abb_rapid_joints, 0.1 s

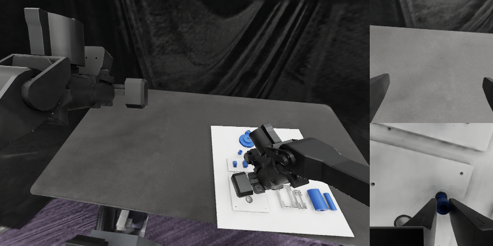R joints 21 84 49 -50 5 5, 234 -174 42, 10 -5 -99, 28 -96 8, 9. L joints -2 69 74 -43 0 -1, 352 241 290, 79 -2 -62, -1 -100 2, 86. Camera 43 40 553, 64 7 -77, 10 -99 0
T_ROB_R: MoveAbsJ [21.3,84.1,48.7,-50.0,4.9,4.9], vmax, fine, tool0;
T_ROB_R: g_MoveTo 8.8;
T_ROB_L: MoveAbsJ [-1.6,68.9,74.0,-43.4,0.0,-1.5], vmax, fine, tool0;
T_ROB_L: g_MoveTo 86.0;

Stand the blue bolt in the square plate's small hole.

T_ROB_R: MoveAbsJ [17.8,84.0,48.0,-48.9,0.7,1.2], vmax, fine, tool0;
T_ROB_R: g_MoveTo 0.0;
